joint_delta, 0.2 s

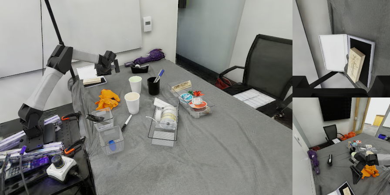R joints 31 143 115 -25 -50 52, 387 415 129, -7 85 -52, -9 -52 -85, 41. Camera 260 -734 623, 34 75 -56, 90 -44 -6

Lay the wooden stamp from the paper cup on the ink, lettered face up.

R495482480494488494499
